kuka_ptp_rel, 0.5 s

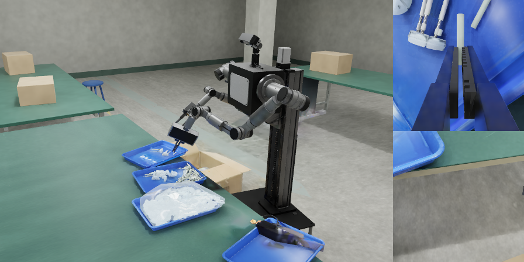R joints 65 -69 -68 -137 28 66 1, 312 -409 111, 77 -1 -64, 0 -100 2, 92. L joints -114 -127 154 -59 1 72 39, 413 -172 44, 30 -41 -86, -87 26 -42, 3. Camera 942 1677 864, -32 -88 -34, -94 34 0

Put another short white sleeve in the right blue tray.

L: PTP_REL {A1 1.45, A2 -2.00, A3 -2.45, A4 3.95, A5 3.24, A6 -2.46, A7 1.15}
L: GRIP(15.7)
